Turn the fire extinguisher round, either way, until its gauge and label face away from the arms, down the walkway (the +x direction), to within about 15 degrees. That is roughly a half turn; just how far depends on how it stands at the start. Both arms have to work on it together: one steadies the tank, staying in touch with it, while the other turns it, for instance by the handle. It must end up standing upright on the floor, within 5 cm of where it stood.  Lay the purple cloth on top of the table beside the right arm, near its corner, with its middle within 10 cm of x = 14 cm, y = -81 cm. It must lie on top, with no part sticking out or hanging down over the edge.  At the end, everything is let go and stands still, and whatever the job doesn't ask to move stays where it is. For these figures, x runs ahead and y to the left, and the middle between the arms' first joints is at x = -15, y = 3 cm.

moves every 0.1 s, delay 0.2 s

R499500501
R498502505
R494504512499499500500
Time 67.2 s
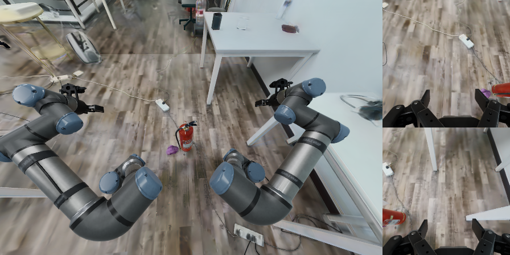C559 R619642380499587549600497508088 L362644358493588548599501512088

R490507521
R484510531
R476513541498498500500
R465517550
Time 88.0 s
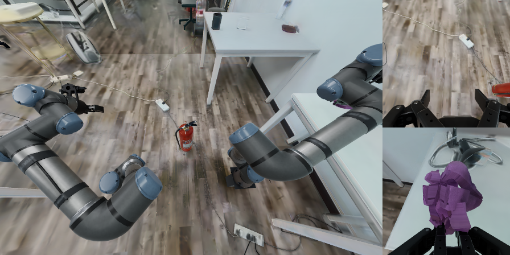C559 R698612362555582514525500403019 L362644358493588548599501512088

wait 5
R500506500500500502490
R500512500499500504490
R500518500498500507490
R499522500498500508490
R499524500498500509490
R499524500498500509490
R499525500498500509490
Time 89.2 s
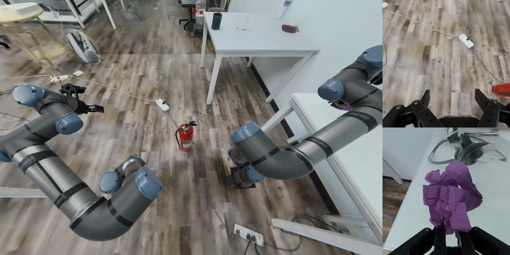C559 R698615362551585513525500403019 L362644358493588548599501512088

R499524499498499509490
R499525499497499509490
R499526499497499509490
R499526499497500509490
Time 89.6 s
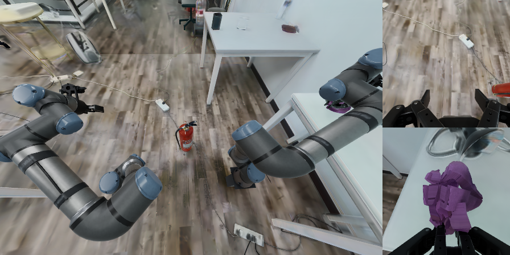C559 R698621362545588512525500403019 L362644358493588548599501512088

R500525500498500509490
R500519500498500507490
R500513500499500505490
R499508499499500503540
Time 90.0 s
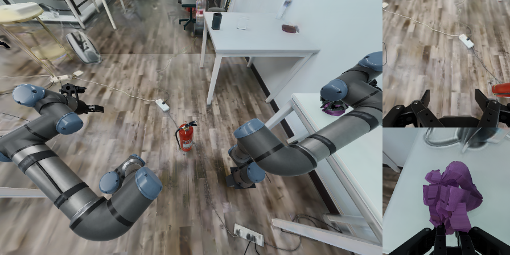C559 R698626362539592510526500403019 L362644358493588548599501512088

R499505499500500502540
R499503499500500501540
R500502499500500501540
R500502499500500501540
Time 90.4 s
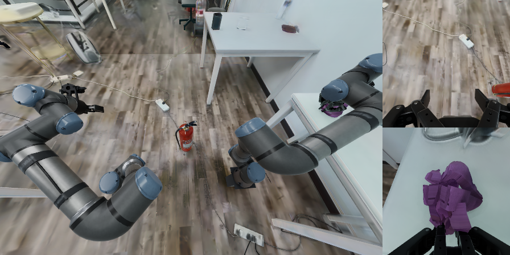C559 R698629362536593510526500403021 L362644358493588548599501512088

R500501499500500500540
R500501500500500500533
R500500500500500500529
R500499500500500500526
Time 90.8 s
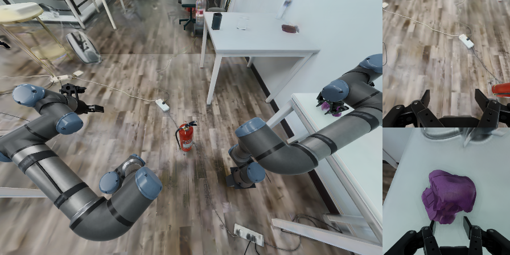C559 R698629362535593510526500403060 L362644358493588548599501512088

R500499500500500500514
hold
hold
hold
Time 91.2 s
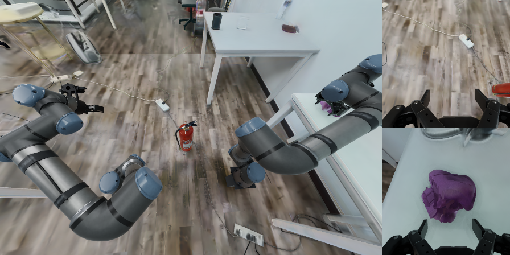C559 R698630362535593510526500403088 L362644358493588548599501512088

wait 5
R499494500
R498488500
R497483500
R496479499
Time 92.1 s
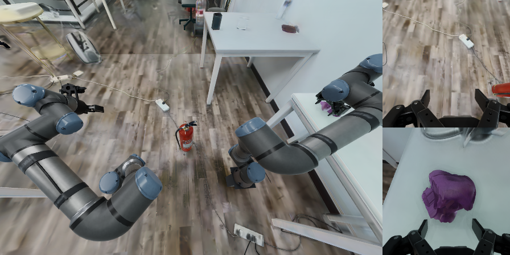C559 R698629362535593510526500403088 L362644358493588548599501512088

R495477499
R495476499
R495476499
R496479499
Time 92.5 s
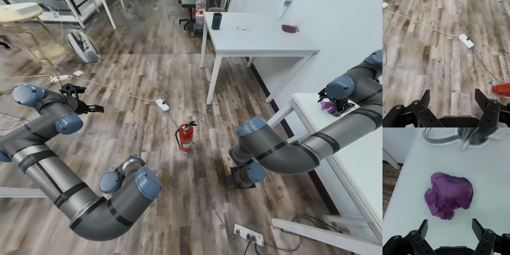C559 R697624362535593510526500403088 L362644358493588548599501512088

R496479499
R496479499
R495478499
R495477499
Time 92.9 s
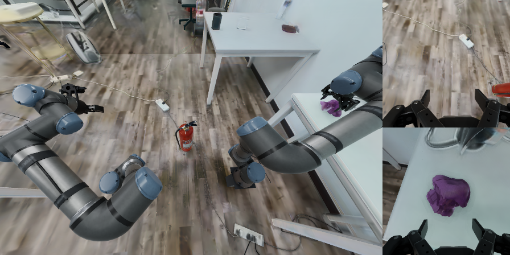C559 R696619362535593510526500403088 L362644358493588548599501512088

R495476499
R495476499
R495476499
R496479499
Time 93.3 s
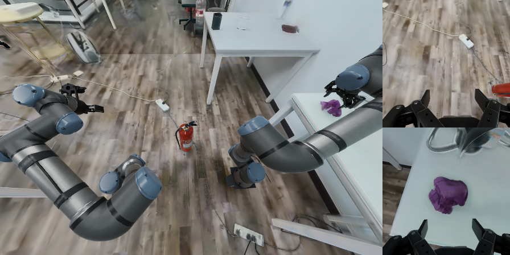C559 R695613361535593510526500403088 L362644358493588548599501512088

R497485499
R498491500
R499495500
R499498500
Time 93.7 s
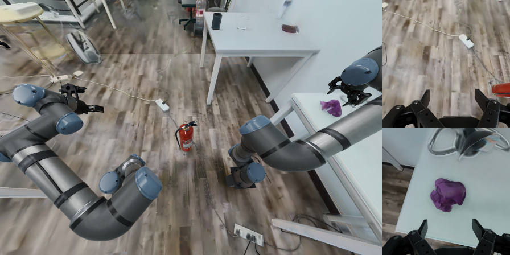C559 R694608361535593510526500403088 L362644358493588548599501512088

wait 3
R498501503
R494505512500499500500
R487511526501497502500
R477520544502494503500
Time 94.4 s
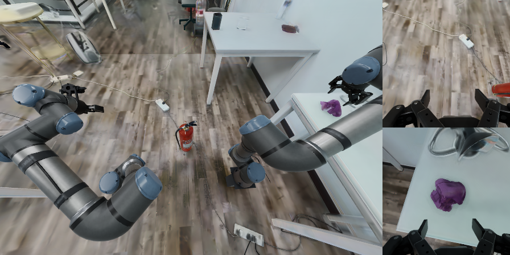C559 R693608361535593510526500403088 L362644358493588548599501512088

R464529562502492505500
R448537578502490507500
R429545591502488508500
R440537573502490507500
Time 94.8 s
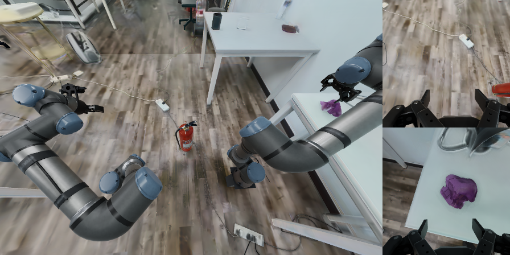C559 R688612370533594512530502405088 L362644358493588548599501512088

R424543579501489508500
R405549582501487509500
R420541566500490507500
R398549570499488508500
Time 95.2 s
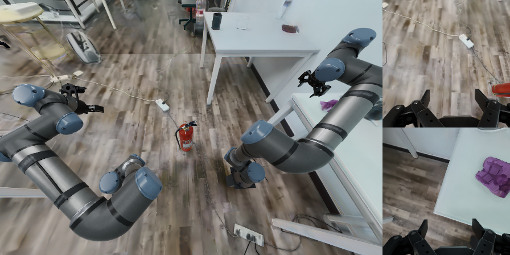C559 R672621390525595516538505408088 L362644358493588548599501512088

R375556569498486509500
R396546553498489507500
R372554551497487508500
R403540534498491506500
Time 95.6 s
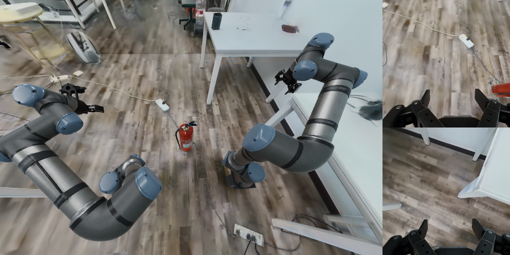C559 R648633407517597518547508412088 L362644358493588548599501512088

R377550531497489506500
R405538521498491505500
R376549516496489505500
R404538510497491504500
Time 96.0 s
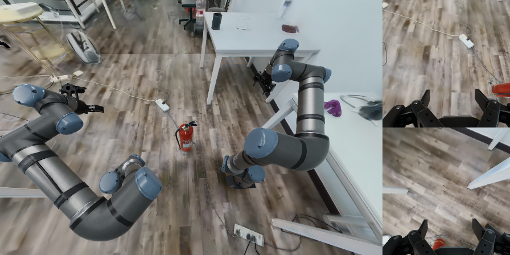C559 R621644416510598517554509417088 L362644358493588548599501512088

R376548502495489505500
R404537499496492504500
R378547488495490504500
R406537488496492503500
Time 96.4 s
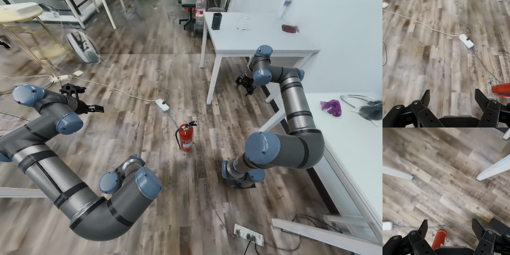C559 R594654419505599515561509421088 L362644358493588548599501512088

R383546475495490503500
R368553461493489503500
R391544465494491502500
R382549452494490501500
